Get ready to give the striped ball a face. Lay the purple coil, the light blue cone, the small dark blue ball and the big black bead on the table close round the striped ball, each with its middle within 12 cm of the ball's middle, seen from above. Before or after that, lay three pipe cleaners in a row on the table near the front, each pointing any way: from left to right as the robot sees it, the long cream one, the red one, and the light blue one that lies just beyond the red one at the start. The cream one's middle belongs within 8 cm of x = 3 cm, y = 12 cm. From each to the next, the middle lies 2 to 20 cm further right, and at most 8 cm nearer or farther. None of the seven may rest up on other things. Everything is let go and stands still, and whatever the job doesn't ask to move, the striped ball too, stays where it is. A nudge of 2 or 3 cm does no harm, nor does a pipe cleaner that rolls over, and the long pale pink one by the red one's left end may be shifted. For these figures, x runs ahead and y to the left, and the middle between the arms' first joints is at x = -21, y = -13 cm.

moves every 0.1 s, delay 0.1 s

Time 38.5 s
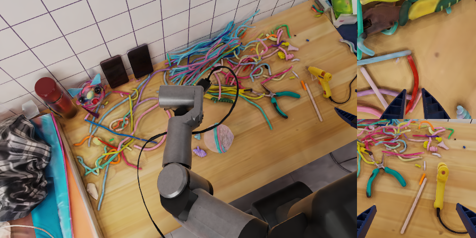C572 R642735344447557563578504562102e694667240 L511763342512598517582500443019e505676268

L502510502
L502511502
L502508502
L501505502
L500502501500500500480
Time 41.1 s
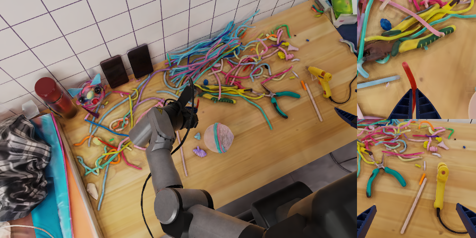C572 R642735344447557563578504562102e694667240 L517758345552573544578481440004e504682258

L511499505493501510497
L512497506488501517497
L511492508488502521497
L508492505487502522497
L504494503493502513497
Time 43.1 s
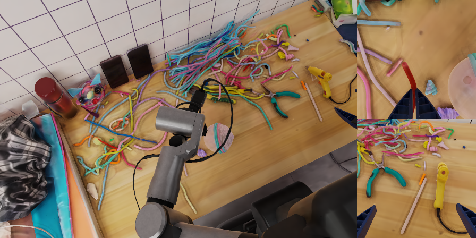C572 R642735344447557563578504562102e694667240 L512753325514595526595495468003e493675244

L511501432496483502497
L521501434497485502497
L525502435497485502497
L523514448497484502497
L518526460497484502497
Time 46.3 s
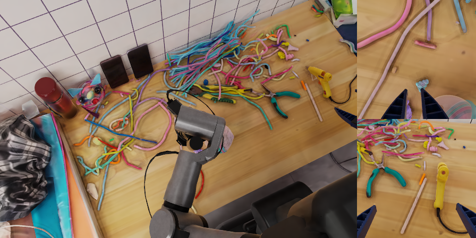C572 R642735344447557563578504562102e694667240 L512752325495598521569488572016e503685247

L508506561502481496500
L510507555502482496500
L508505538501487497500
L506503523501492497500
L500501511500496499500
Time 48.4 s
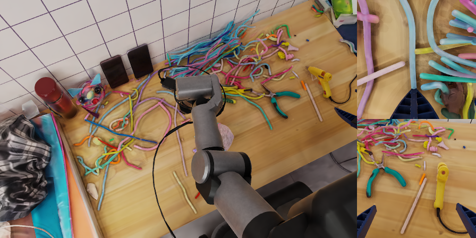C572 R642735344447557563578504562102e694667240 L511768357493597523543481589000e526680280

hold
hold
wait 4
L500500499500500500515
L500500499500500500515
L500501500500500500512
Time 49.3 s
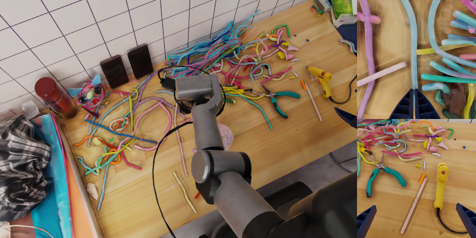C572 R642735344447557563578504562102e694667240 L511768357493597523542482589007e526680280

L500500501
hold
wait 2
L500501500
L500503501
L500502501500500500486
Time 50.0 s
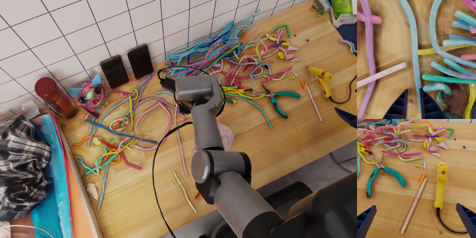C572 R642735344447557563578504562102e694667240 L510768357493597523543482589014e526680280

L500502499500500500486
L499502497499500500494
L499503496
L499503496
L499503497
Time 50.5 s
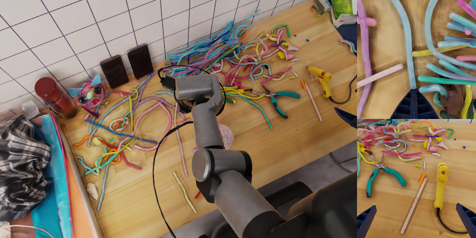C572 R642735344447557563578504562102e694667240 L511768358493597524543481588000e526679281

L499503497
L500502497
L500502497
L500502497
L500502497
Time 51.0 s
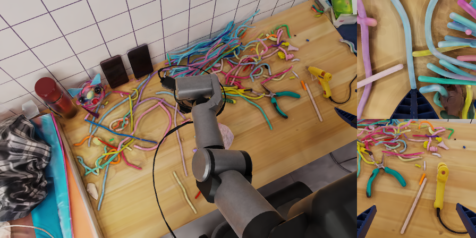C572 R642735344447557563578504562102e694667240 L511768358493597524543481588000e526679281

L500502497
L500502497
L500502497
L500502497
L500502497
L500502497
L500502497
L500502497
L499502497499500500518
L499502497499500500518
L500502498500500500514
hold
L501502499
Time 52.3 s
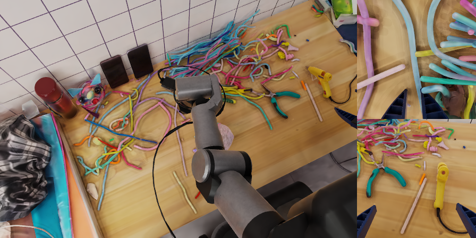C572 R642735344447557563578504562102e694667240 L510768357493597524543481588016e526679281

L501502499
L500502499
L500502498
L501502498
L501501499
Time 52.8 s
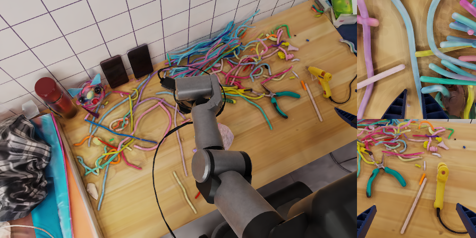C572 R642735344447557563578504562102e694667240 L510768357493597524543481588017e526680280

L500502499
L500502498
L501502498
L501502499
L500502499
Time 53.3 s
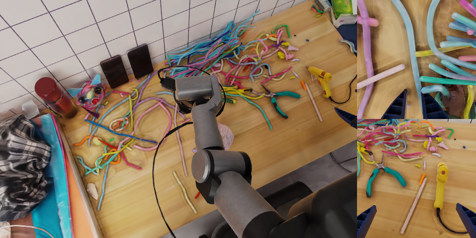C572 R642735344447557563578504562102e694667240 L510768357493597524543481588017e526680280

L500502498
L501502498
L501502499
L500502499
L500502498
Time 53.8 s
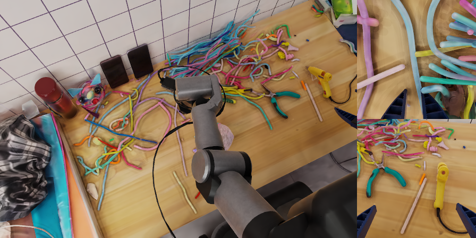C572 R642735344447557563578504562102e694667240 L510768357493597524543481588017e526680280

L501502498
L501502498
L500502498
L500502499
L500496498
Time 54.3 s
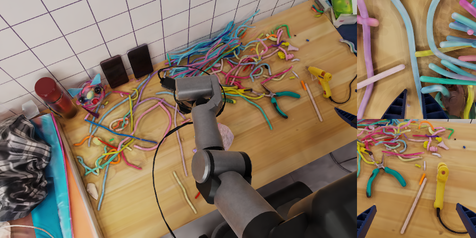C572 R642735344447557563578504562102e694667240 L510768357493597524543481588017e527680280

L500491498
L510490501498492500500
L520491503497484500500
L518493505499491500500
L510497505501497498500
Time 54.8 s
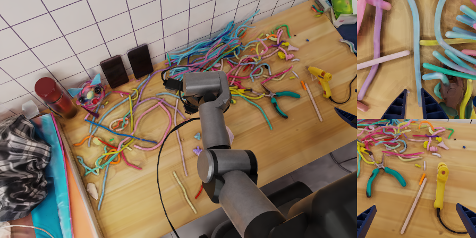C572 R642735344447557563578504562102e694667240 L515766356490598519532485594017e530681281

L499498503
L499498502
L499497504
L500497503
L500498502
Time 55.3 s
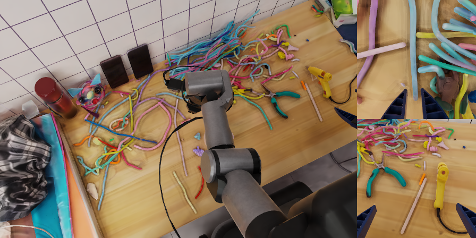C572 R642735344447557563578504562102e694667240 L516766356490598519530485594017e532681282

hold
hold
hold
L499504500
L499508500500500501500
L500508501
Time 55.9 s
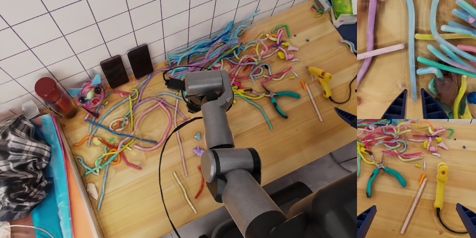C572 R642735344447557563578504562102e694667240 L515766357490598519530484594017e532680282

L501507502
L501504502
L502503501
L502503500
L502503499
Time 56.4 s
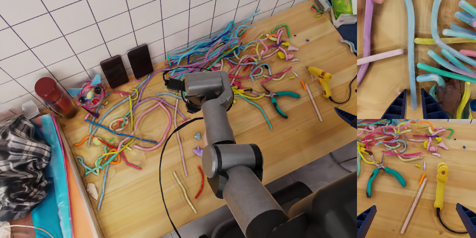C572 R642735344447557563578504562102e694667240 L515768358489597520530484594017e532678284

L502503498
L503503498
L503503498
L503503498
L503503498
L502503498
L502503498
L503503497
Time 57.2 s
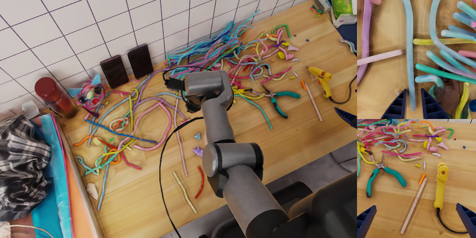C572 R642735344447557563578504562102e694667240 L515768358489597520530484594017e533678284

L503503497
L502503497
L502502497
L502502497
L502503498
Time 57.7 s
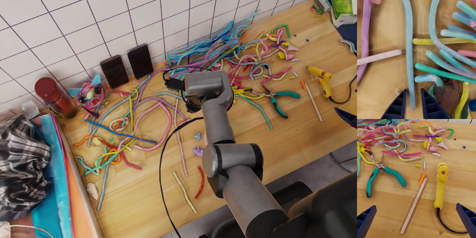C572 R642735344447557563578504562102e694667240 L515768358489597520531484594017e533678284

L502502498
L502502498
L502502498
L502502498
L502502498500500500482
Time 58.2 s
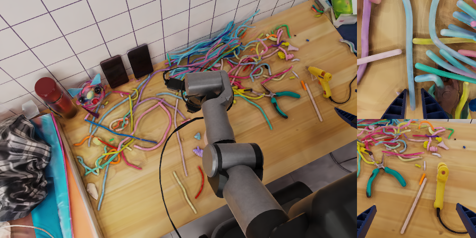C572 R642735344447557563578504562102e694667240 L515768358489597520530484594017e533678284

L502502498500500500482
L500500500500500500492
hold
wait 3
L499495498
L498492496
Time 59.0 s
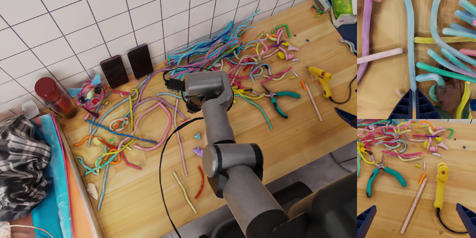C572 R642735344447557563578504562102e694667240 L515768358490598519530484594004e532679283

L496483495
L497475495
L496468488501510500497
L495465478501520500497
L490479457501522501497
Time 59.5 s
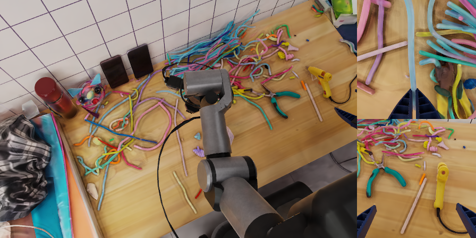C572 R642735344447557563578504562102e694667240 L514757353492598520540484590004e527685274

L489493441501522501497e436507435
L487505423497526503497
L494504426498526501497
L502502431500526500497
L508502431500525500497
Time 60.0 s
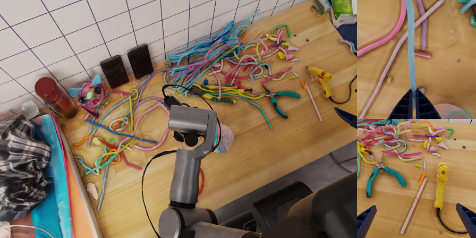C572 R642735344447557563578504562102e694667240 L511753323501597523575484565004e505688244

L516501433499524500497e476479440
L521501435499523500497e477471445
L527502435499524501497
L532503436499524500497
L534503437499524499497
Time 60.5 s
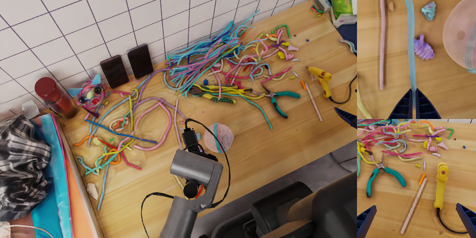C572 R642735344447557563578504562102e694667240 L520754290510597520595485527004e496679216

L533503437499523500497e495469461
L526516450499523500497e498479476
L519529464499524499497
L508529482499515500497
L502523493499506500497
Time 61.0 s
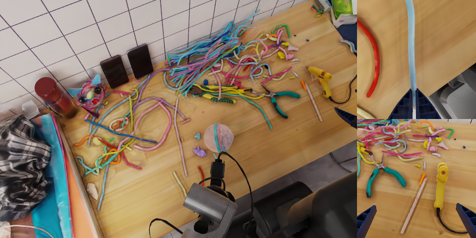C572 R642735344447557563578504562102e694667240 L532761267517597514598484487003e495671202

L502516501
L501513501
L501507501
L500502501
hold
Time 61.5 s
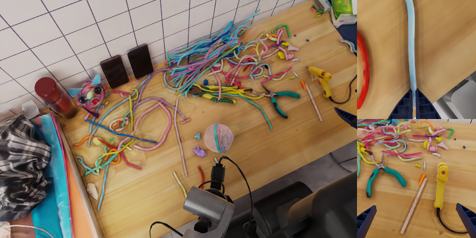C572 R642735344447557563578504562102e694667240 L533768266518598513597484484003e497673202

hold
hold
L500500501500501500519
L500500501500501500519
L500500500500500500514
hold
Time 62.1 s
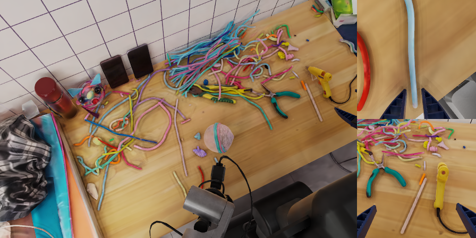C572 R642735344447557563578504562102e694667240 L533768266518597513597484483019e497673203

hold
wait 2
L498488498
L496477497
L491464509504498502500
L487457519506496503500
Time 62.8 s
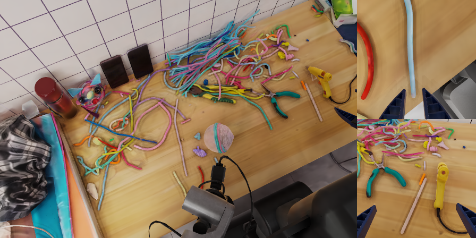C572 R642735344447557563578504562102e694667240 L532762266518597514597484484020e495670203

L484463539507496502500
L482474554507496502500
L481478565508496503500e498521534
L483478565507496503500e498520538
L484479566508495502507
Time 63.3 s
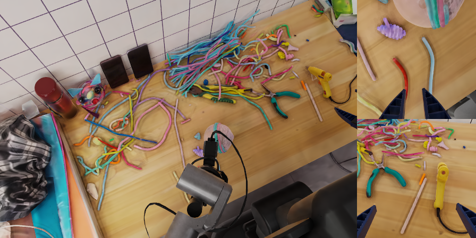C572 R642735344447557563578504562102e694667240 L524747288513596525599489490020e491670212

L485480566508495503507
L489485566507495503505
L494489567508495502500e502508549
L500497566508495502500e507508549
L503503566507496503500
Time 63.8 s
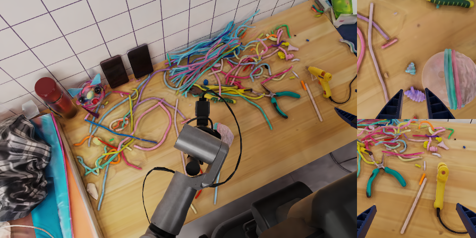C572 R642735344447557563578504562102e694667240 L519741320506592538600494499027e493677234

L512510565507496502500
L515513563507496502500
L519517560506496502500
L519519560506495502500
L518518553506496502500
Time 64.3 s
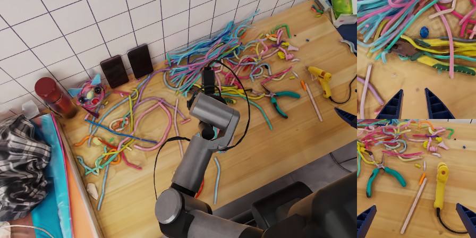C572 R642735344447557563578504562102e694667240 L524747352498587549600498507027e505684256

L516516547505497502500
L510510532503498501500
L507505520502499501500
L502502509
L502500503
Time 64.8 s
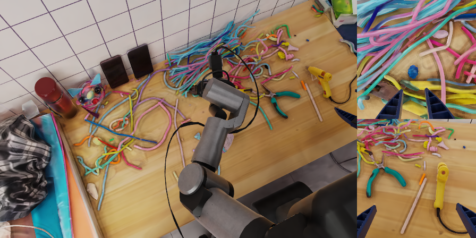C572 R642735344447557563578504562102e694667240 L530753369494584555599500511027e517685269

hold
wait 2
L498508505500502500500
L496518510500503499500
L495526511499504499500
L496527513499505500500
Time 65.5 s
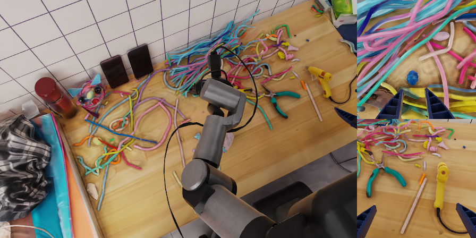C572 R642735344447557563578504562102e694667240 L529758372496583555600500508027e520684272

L497521511500503500500
L499514508
L499511506
L500509507
L500506505
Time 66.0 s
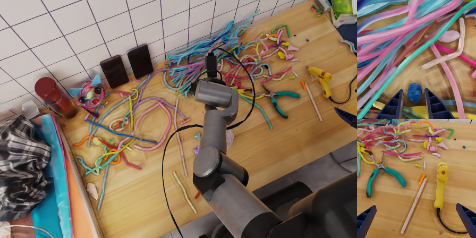C572 R642735344447557563578504562102e694667240 L528767377498584555600500504027e527682278

L501503504
L500501502500500500473
L501501500500500500472
L500501499499500500484
L500501499499500500483
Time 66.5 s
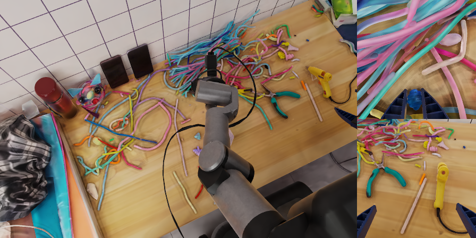C572 R642735344447557563578504562102e694667240 L528769378498583555600500504017e530681281

L500500499500500500483
L500500499
L500501500
hold
hold
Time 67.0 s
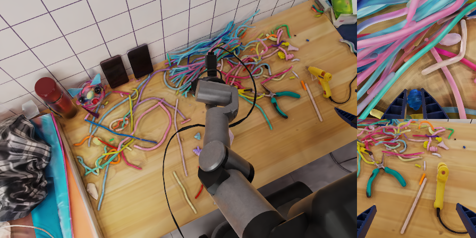C572 R642735344447557563578504562102e694667240 L528769378498583555600500504017e529681281

hold
hold
L500490493
L500480487
L499470486499511501490
L500465486498520501490
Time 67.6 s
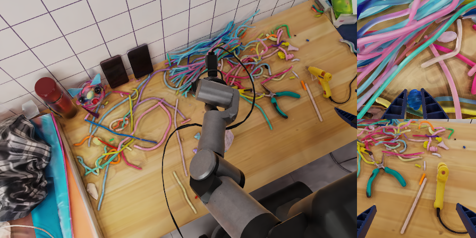C572 R642735344447557563578504562102e694667240 L529763375500584554600500501017e522682275

L490472471498526501490
L483484454498530502490
L475497440496531503490
L476500438496532502490
L476503439496531502490
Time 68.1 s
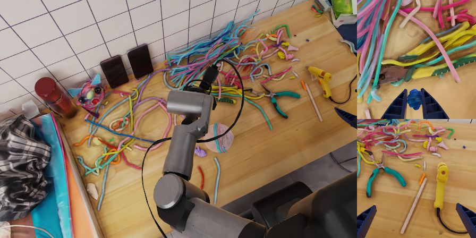C572 R642735344447557563578504562102e694667240 L523754354523587544587502451017e502678261

L476504441496529502490
L487515461497529502490
L496527480497528502490
L505526496498518501490
L506520504499508500490
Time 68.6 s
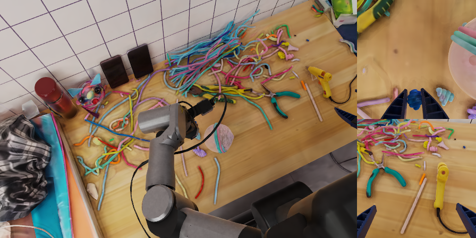C572 R642735344447557563578504562102e694667240 L516762333537590522550500413017e497675256

L506515505499503500490
L506513504
L503506504
L501502502
L499499502
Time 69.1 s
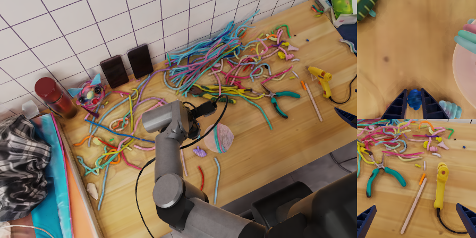C572 R642735344447557563578504562102e694667240 L518768334539590518546499411017e502678262

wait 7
L500500500500500500514
L500500500500500500514
L500500500500500500511
hold
hold
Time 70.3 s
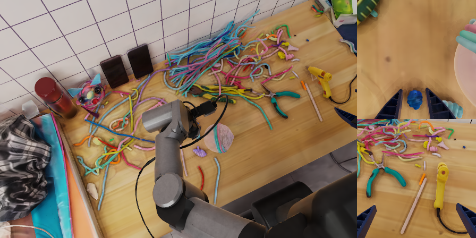C572 R642735344447557563578504562102e694668241 L518768334538590519546499411028e502677262

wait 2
R492503508498499498493 L496489498
R484506515496498496493 L491478496
R468507530495497494482 L480465489501495499510
R460510539493497492486 L474457483502490498510
R451508546493495492477 L461465472501488499525
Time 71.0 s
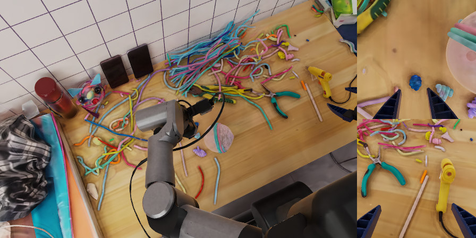C572 R636740351452567556577503563087e690678251 L513758332538590521550500413034e495673255

R450510546492495491484 L455476465501489499520
R450511546492495491476 L450483461501489499533
R449511546492494491484 L450482462501488499524
R451512545491494490476 L454483465501488499531
R451512546491495490483 L458485467501490499520e495489467
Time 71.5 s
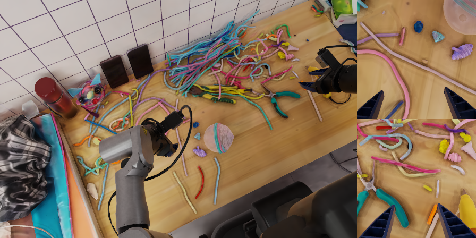C572 R614748372461583540573501568050e675694289 L490745315534589531566500425080e485664235

R455511542492496491475e456483574 L471490476501493499517e499495478
R459510537492496492483e456475565 L480494484500494499508
R474507527495497493491 L491497493500497499505
R482503518497498496500 L496499497
R491503507
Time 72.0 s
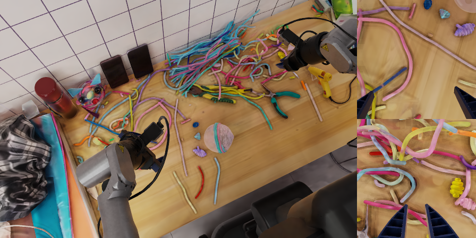C572 R596754389472592526569500573022e655688319 L479741306532588535573501431101e484661226

R496500502
hold
hold
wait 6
R496509503505497491510
R492518505510495482510
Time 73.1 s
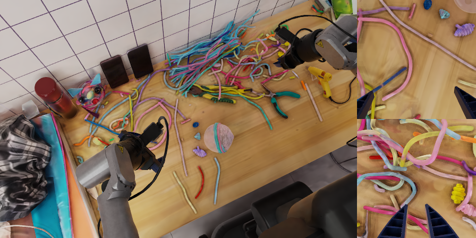C572 R595755391475593527568497573023e651686322 L479741306532588535573500432101e484661225

R485521504511493480506
R487521504511493481500
R492516504506496489500e482489510
R495512503501498496500e494488512
R504507510
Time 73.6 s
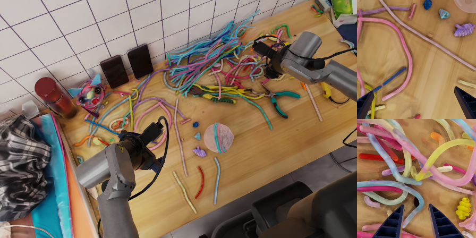C572 R590764392496592538557470576031e639684323 L479741306532588535573500432101e484661225

R501508507
R500507504
R500505503
R500502503505499496500e499495504
R500499503509498492500e497495504
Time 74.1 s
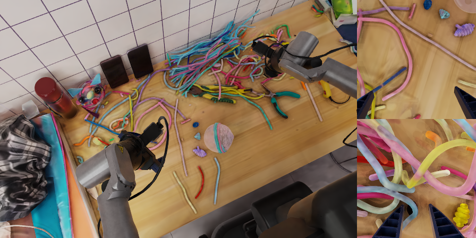C572 R591767395499592540557468576031e636682325 L479741306532588535573500432101e484661225

R502498503510496489500
R502499503510497488500
R500499503510498489500
R500499503510498489500e481495498
R501500502506499494500e490495502
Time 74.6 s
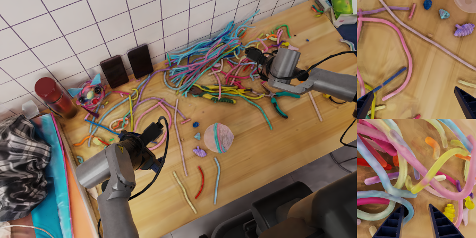C572 R591766397512582556546445570031e631681325 L479741306532588535573500432101e484661225

R502500501502498497500
R502500501
R502501501
hold
hold
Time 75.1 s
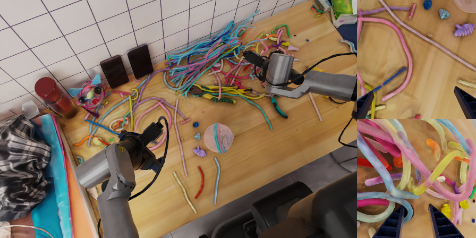C572 R591766397515579559543441569031e629680325 L479741306532588535573500432101e484661225

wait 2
R500494496500500500496
R499488491
R498488494496499506500
R499491497492497511500e536490518
R506493505488495517500e550486520
